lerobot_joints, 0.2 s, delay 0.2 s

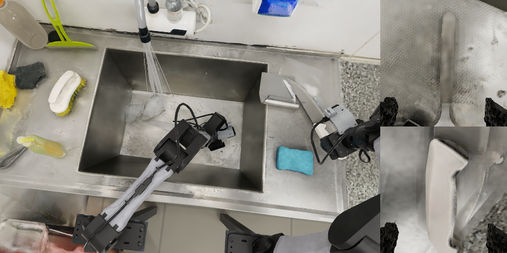R joints -31 109 77 -48 -2 -65, 332 -416 435, 16 -6 -99, 55 -83 14, 76. L joints -35 184 111 6 9 30, 397 -99 52, 22 -37 -91, -92 -40 -6, 75. Camera 142 0 1153, 25 3 -97, 11 -99 0
{"right_j1.pos": -31.0, "right_j2.pos": 109.1, "right_j3.pos": 76.6, "right_j4.pos": -47.8, "right_j5.pos": -1.8, "right_j6.pos": -65.5, "right_grip.pos": 81, "left_j1.pos": -35.5, "left_j2.pos": 183.6, "left_j3.pos": 110.9, "left_j4.pos": 6.3, "left_j5.pos": 9.2, "left_j6.pos": 29.9, "left_grip.pos": 80}

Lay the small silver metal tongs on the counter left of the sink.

{"right_j1.pos": -30.3, "right_j2.pos": 112.4, "right_j3.pos": 74.2, "right_j4.pos": -41.4, "right_j5.pos": -1.5, "right_j6.pos": -64.0, "right_grip.pos": 81, "left_j1.pos": -36.3, "left_j2.pos": 193.0, "left_j3.pos": 124.7, "left_j4.pos": -0.8, "left_j5.pos": 9.1, "left_j6.pos": 29.6, "left_grip.pos": 81}
